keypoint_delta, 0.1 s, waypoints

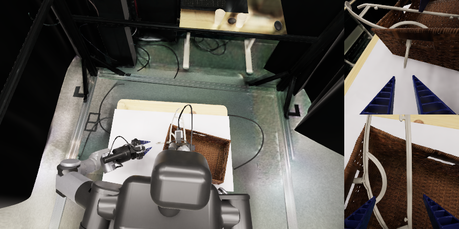R 80 1257 369, 8 85 53, 99 -12 5, 81. L -109 1298 382, 79 43 43, 30 35 -89, 32. Camera 1400, 2 91 41, 100 -2 0

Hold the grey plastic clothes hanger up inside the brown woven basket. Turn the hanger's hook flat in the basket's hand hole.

R500504501505497504496496504 L500502503501502495503501496
